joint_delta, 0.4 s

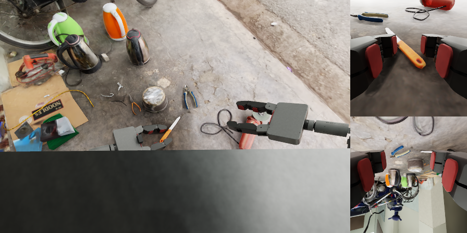R joints 130 -22 -13 81 17 34 29, 495 -317 178, 41 71 -57, -86 51 1, 106. L joints -96 -89 161 -4 -2 -63 -6, 443 46 24, 35 -86 -38, -93 -36 -5, 66. Torso joints 43. Base. Camera 139 1 960, 41 -1 -91, -1 -100 0

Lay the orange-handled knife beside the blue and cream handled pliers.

R506509500513493495508500 L500500501498497493501495 T493 B500500500
